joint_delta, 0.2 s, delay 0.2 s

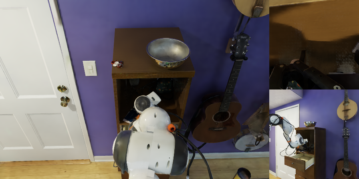R joints -20 12 12 -127 -42 178 38, 680 -46 228, 62 -8 -78, 9 100 -4, 87. Camera -207 2 1199, 74 2 -68, 3 -100 0

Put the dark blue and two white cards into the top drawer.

R477464510447513509473500
